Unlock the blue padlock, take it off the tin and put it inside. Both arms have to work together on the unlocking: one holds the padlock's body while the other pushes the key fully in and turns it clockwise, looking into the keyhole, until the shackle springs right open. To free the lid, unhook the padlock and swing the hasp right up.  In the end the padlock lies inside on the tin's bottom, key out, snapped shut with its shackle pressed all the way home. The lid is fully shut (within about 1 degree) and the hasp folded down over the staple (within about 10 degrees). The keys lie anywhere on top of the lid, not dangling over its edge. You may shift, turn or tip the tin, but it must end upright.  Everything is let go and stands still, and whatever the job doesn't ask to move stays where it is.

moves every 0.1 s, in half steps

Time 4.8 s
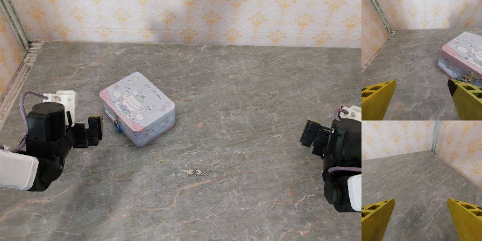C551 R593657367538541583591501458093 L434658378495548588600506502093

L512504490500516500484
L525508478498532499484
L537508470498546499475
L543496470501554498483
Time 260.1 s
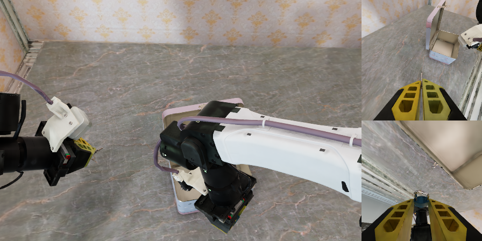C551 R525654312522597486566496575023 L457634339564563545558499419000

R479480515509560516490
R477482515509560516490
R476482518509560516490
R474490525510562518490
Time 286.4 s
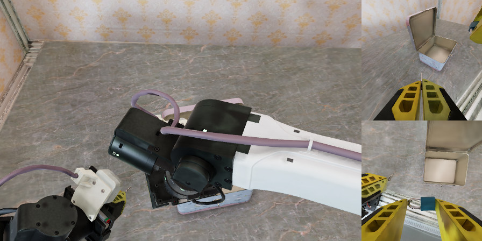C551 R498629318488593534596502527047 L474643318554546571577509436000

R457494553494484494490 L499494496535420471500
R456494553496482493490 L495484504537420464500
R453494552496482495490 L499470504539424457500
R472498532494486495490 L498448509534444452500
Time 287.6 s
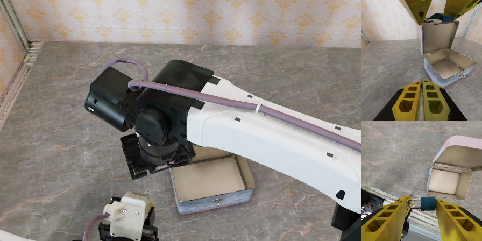C551 R489627328488594531593500536047 L483648319523525594597499477000

L501486518517490501500
L499486517518490503500
L495488518516488504500
L494494521516488506500
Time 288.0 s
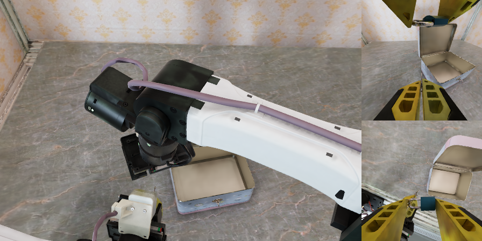C551 R489628328488594531593500537047 L486648321522522595597498478000

L494496521514488506500
L493494517514488504500
L487494512514488504500
L484492509512490505500
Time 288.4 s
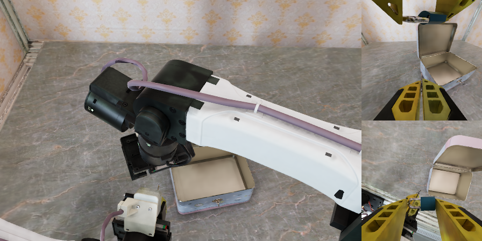C551 R489628328488594531593500537047 L488649322522521595598498478000

L482490510512490505500
L480490510512490507500
L480490508512488507500
L480494508511490507500
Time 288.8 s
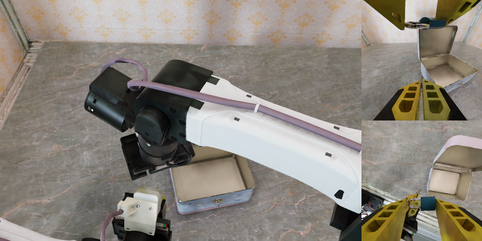C551 R489628328488594531593500537047 L488648323520519596598499480000

L483498505508492506500
L489500503504496505500
L492502502
L496502501
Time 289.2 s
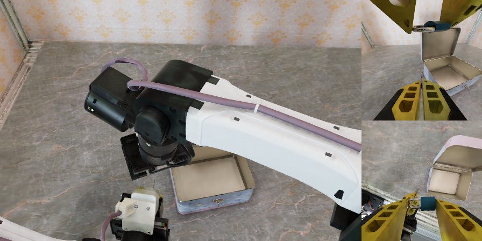C551 R489628328488594531593500537047 L486647323517516597599500483000

L498502499
L499502498
hold
hold
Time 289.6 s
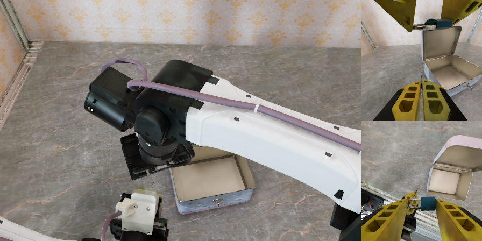C551 R489628328488594531593500537047 L486648323516517597599502483000

hold
hold
hold
L504498499
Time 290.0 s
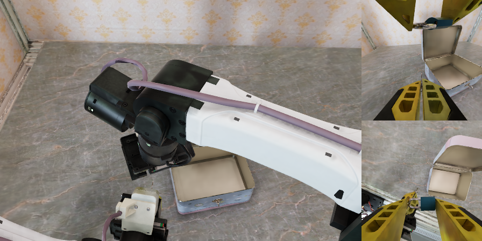C551 R489628328488594531593500537047 L485648323516517597599503483000

L478490488494510500500
L450482480489518503500
L434480474485524505500
L435486480481532512500
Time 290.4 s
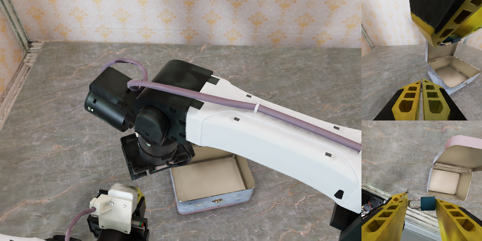C551 R489628328488594531593500537047 L477642322523519595597498477000

L436498490477538522500
L449506509476544530500
L463508524476550537500
R524508484502504499490 L482516524479552540500
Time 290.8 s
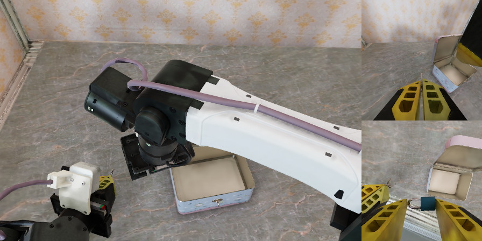C551 R489628328488595530593500537047 L465637326532528590595495468000

R550516470502506499490 L501522510479558540500
R574522455502510499490 L518516499480564531500
R555498467506510506490 L532502488485556519500
R546488471510510514490 L535478491488556508500
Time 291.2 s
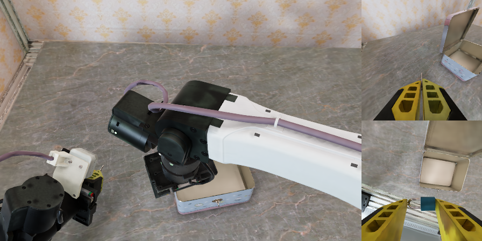C551 R500633323495596527594496533047 L460643331537545581589507455000

R547498469510510514490 L534464496488556502500
R562518456507512508490 L522456510489552499500
R541508469507510508490 L533460498495548497500
R530518474509510510490 L540464494495556497500
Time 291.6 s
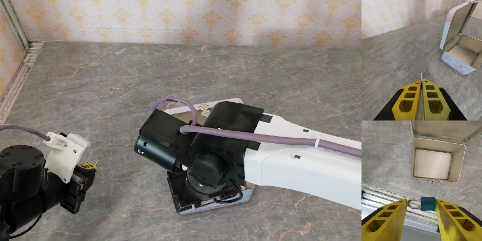C551 R508636317495596528596496529047 L457642334543555572584505445000

R528536475510510512490 L537460497495556497500
R541556464509510508490 L521450514495552497500
R526532475509508510490 L531450505500548494500
R517532480510510512490 L532450503502550493500
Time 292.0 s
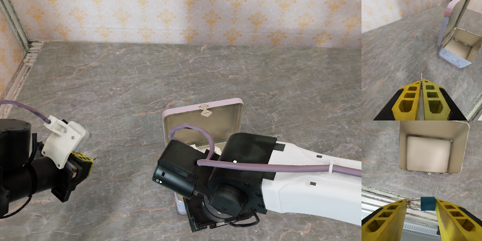C551 R515645312497596528596495526047 L455641337550563560576502435000

R516542483510510514490 L526452505500550494500
R529562472509510510490 L513446517498550494500
R521542481507508510490 L518454511502542493500
R511542488510508512490 L529462498508536491500
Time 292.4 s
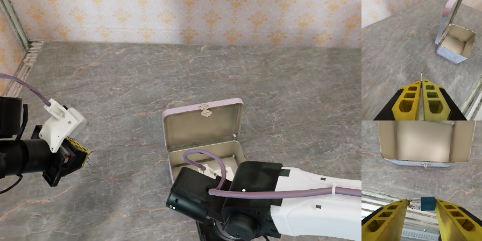C551 R520654308498596529597495523047 L453639340555568549568498427000

R506548494510506514490 L533466486512530490500
R514558492509506510490 L529462491513524488500
R511554495507504510490 L528462496513520488500
R501540502510504512490 L527460500513518488500
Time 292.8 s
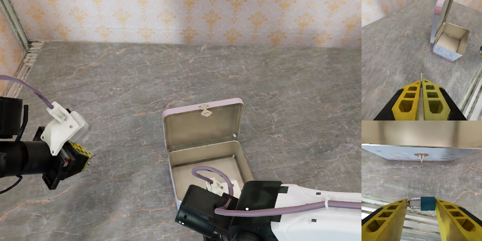C551 R523664306499596529598495520047 L455638339558567546563498422000

R497534503510502512490 L523464501511514488500
R497530503507502510490 L517472501510510491500
R501528502507502508490 L511484501506506494500
R501526502506502506490 L507490502505502496500
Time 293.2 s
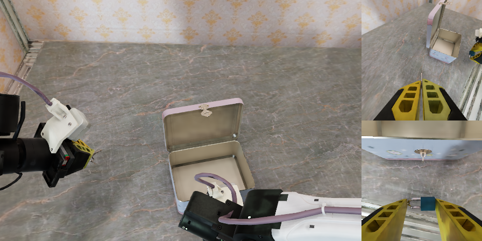C551 R522668307495595531598498520047 L457635338563564545559498419000

R502526501505502503490 L504494505
R504526499 L502496506
R506528498 L499498504
R510528499
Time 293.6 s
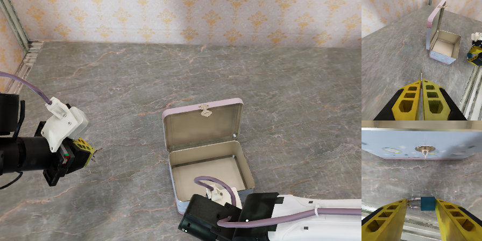C551 R522670307495595531598499520047 L457634339564562546559499419000

R510522499
R508516500
R508510498
R510510497
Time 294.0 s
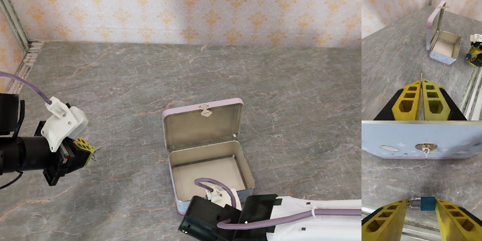C551 R522671307494595531598500520047 L457634339564562546559500419000

R511510497
R512510498
R508508498
R502502499
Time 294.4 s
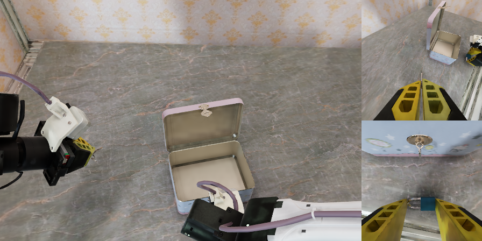C551 R523673307496595532598498519047 L457634339564562546559499419000

hold
hold
hold
hold
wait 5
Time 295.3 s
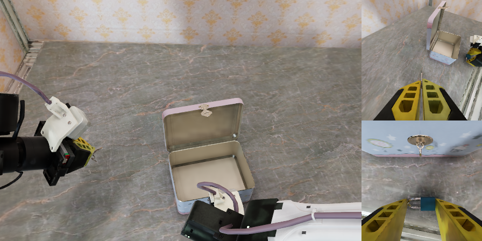C551 R523673307495594533598499519047 L457634339564562546559499419000

hold
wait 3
R500504500
R500508500
R500512500
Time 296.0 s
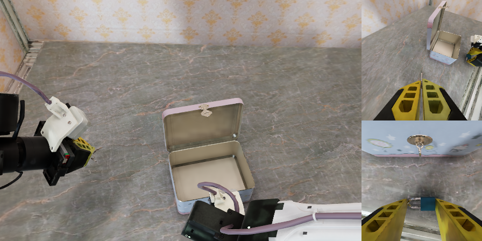C551 R523673307495594533598499519047 L457634339563562546559499419000

R498514501
R498516501
R496518501
R498516501
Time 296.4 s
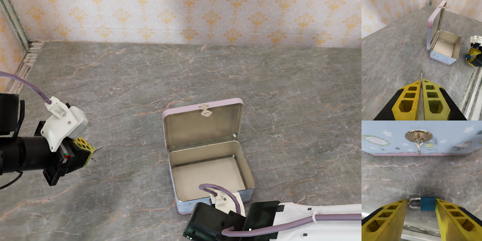C551 R523674307494594533598500519047 L457634339563562546559500419000

R498514501
R500514500
R500514500
R502514499
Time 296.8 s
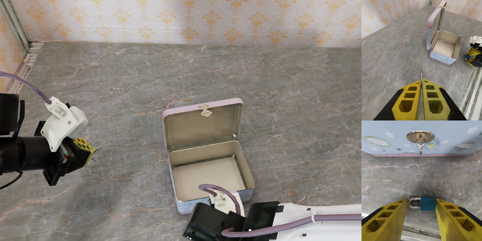C551 R523674307493594534598500519047 L457634339563562546559500419000

R502512499
R500500500500500500490
R500500500
hold
hold
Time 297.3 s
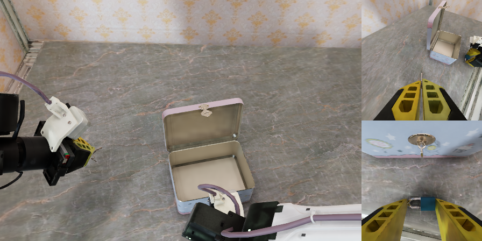C551 R522674307493594534598500519047 L457634339563562546559500419000

R500500500500500500514
hold
hold
R500500500500500500490
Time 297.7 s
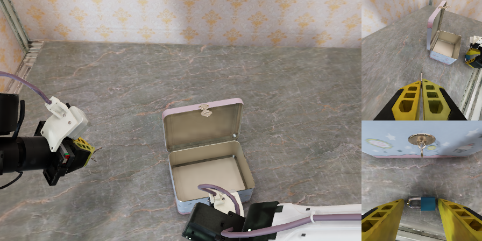C551 R522674307493594534598500519057 L457634339563562546559500419000

R500500500500500500490
R500500500500500500495
hold
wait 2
R500500500500500500508
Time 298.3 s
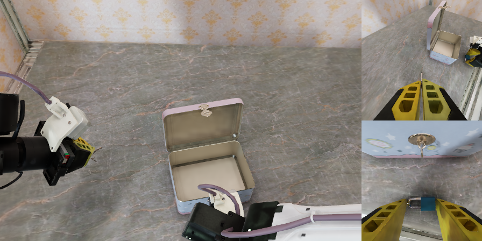C551 R522674307493594534598500519052 L457634339563562546559500419000

R500500500500500500508
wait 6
R500500500499500498500
R499500498499498496500
R498498499498498494500
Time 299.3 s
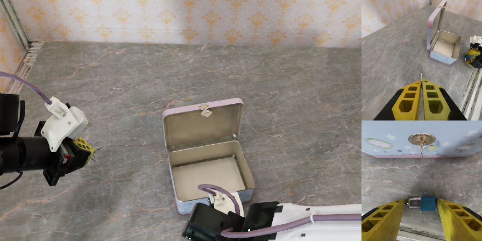C551 R522674307493594534598500519057 L457634339563562546559499419000

R498498499498498492500
R496498499498496492500
R499498498497496490500
R501498498498496492500
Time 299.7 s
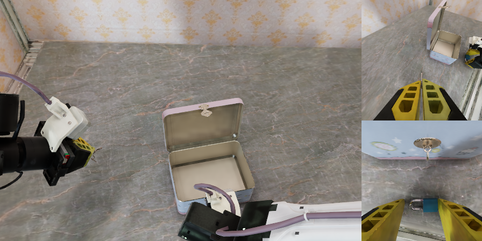C551 R521674308494594534598499519057 L457634339563562546559499419000

R503498497498498492500
R505498494498498492500
R505498494498498492500
R505498494498498494500
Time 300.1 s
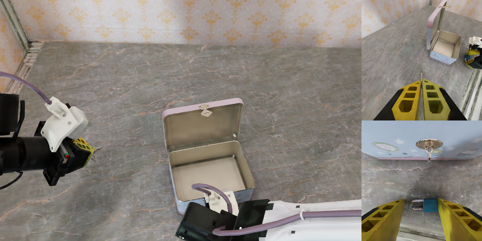C551 R521674308496594535598497520057 L457634339563562546559499419000

R505498496
R505498496
R505500496
hold
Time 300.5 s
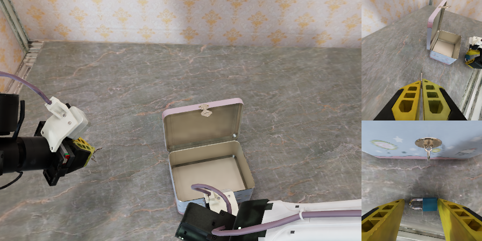C551 R521674308497594534598496520057 L457634339563562546559499419000

hold
hold
R501498498498498501495
R501498498498498501495
R501498498498498501495
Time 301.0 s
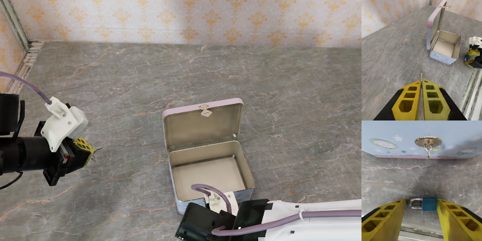C551 R522674308497594534598496520053 L457634339563562546559499419000

R499498498500500500495
R500498500500500500495
R500498500500500500495
R500498500501500502495
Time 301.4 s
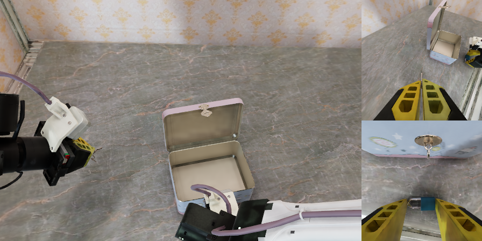C551 R522674307497594534598495521047 L457634339563562546559499419000

R498498501501500502495
R498498501501500502495
R498498501501500502508
hold
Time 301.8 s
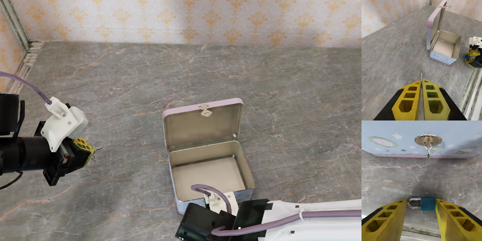C551 R522674307497594534598495521047 L457634339563562546559499419000

hold
R498496501
R498494501
R497490503
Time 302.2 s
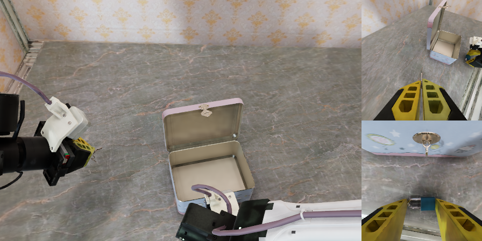C551 R522674307498594533598495521047 L457634339563562546559499419000

R495488504
R493490504
R492492507
R490492507
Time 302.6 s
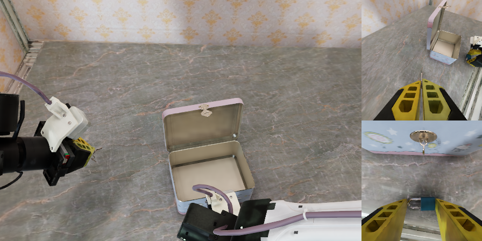C551 R523674307499595533598494521047 L457634339563562546559499419000

R488492508
R488492508
R489492505
R489494505
R489494505
R491496505
R493498504
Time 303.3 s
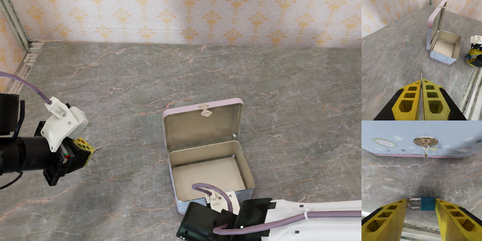C551 R522673307497594533598495521047 L457634339563562546559499419000

R495500504
hold
hold
hold
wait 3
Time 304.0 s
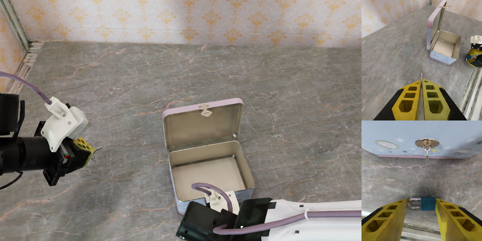C551 R522673307497594533598496521047 L457634339563562546559499419000

hold
R502500501499500498514
hold
R502500499499500498495
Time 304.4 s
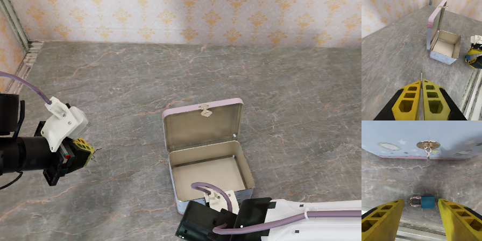C551 R521672307496594533598496521058 L457634339563562546559499419000

R504502499499500498495
R504502499499500498495
R504502499499500498495
R504502499499500498495
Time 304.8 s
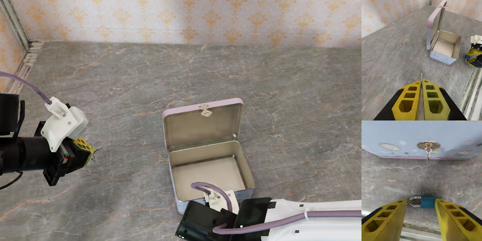C551 R521672307496594533598496521048 L457634339563562546559499419000

R504502499
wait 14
R502502499496500499500
R501504498490502501500
R501504496485502500506
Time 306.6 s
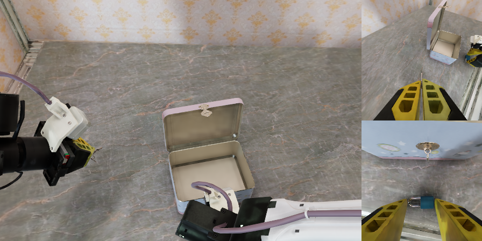C551 R522673308496594533598497520049 L457634339563562546559499419000

R500504492482500501506
R497504489478500503506
R496502487475498501500
R498502486479498500500
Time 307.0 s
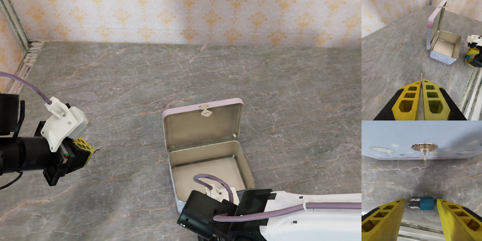C551 R522673308496596527598499518056 L457634339563562546559499419000

R498502486485496500500
R500502485487496500500
R500502487489498499500
R500500487491498498500
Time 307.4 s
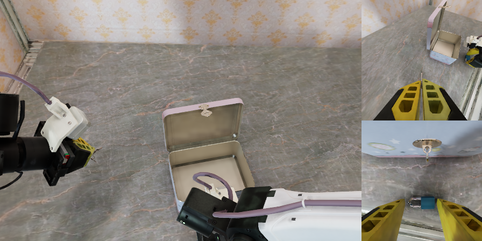C551 R521673307496597524598500519056 L457634339563562546559499419000

R502500491493498498500
R500500494
hold
hold
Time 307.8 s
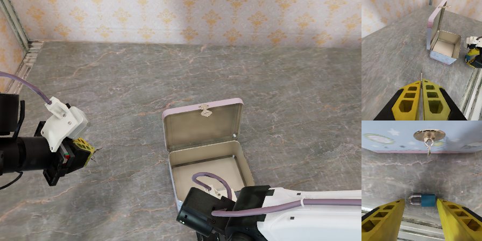C551 R522673306496598521598500520056 L457634339563562546559499419000

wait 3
R499502502
R499504502
R499506502
R499508502
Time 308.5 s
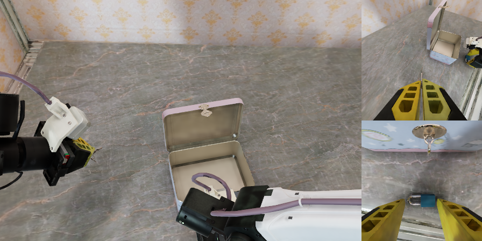C551 R522674306497598521598499520056 L457634339563562546559499419000

R497508503
R497510503
R497510503
R497512503
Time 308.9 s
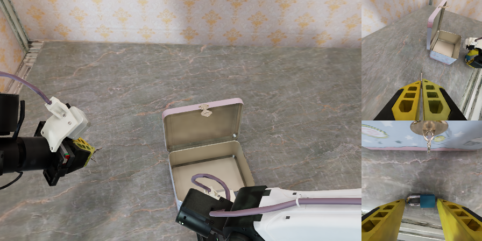C551 R522674306498598520598498520056 L457634339563562546559499419000

R497514503
R499516502
R499514502
R499514502
R500500500500500500500
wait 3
R497500503
R497500503501498504500
R497498505501498504495
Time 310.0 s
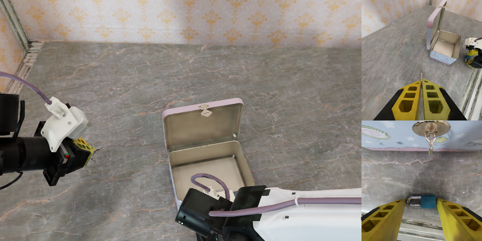C551 R522675306497598520598498520055 L457634339563562546559499419000

R497498505502500506495
R497500503501500504495
R496498501502500506495
R496498501502500506495
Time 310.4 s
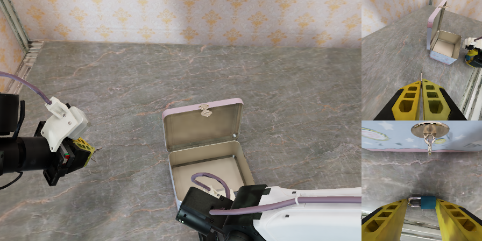C551 R522675306497598520598498520048 L457634339563562546559499419000

R496500501501500504495
R498500501501500504495
R498500501501500504495
R500500500501500504508
